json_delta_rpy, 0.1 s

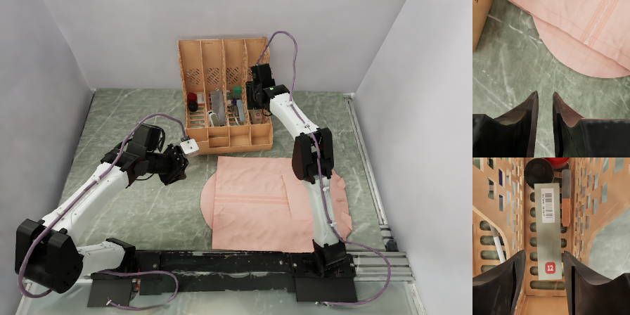R 587 -117 102, 70 8 -71, 11 -99 1, 40. L 253 135 149, 32 -64 -70, -90 -45 0, 13. Camera -169 -1 947, 52 -3 -86, -1 -100 3

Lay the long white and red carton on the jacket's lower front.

{"right": {"position": {"x": 0.6, "y": -1.1, "z": -2.8}, "rotation": {"roll": 0.0, "pitch": 0.3, "yaw": 0.8}, "grip": 0.47}, "left": {"grip": 0.14}}
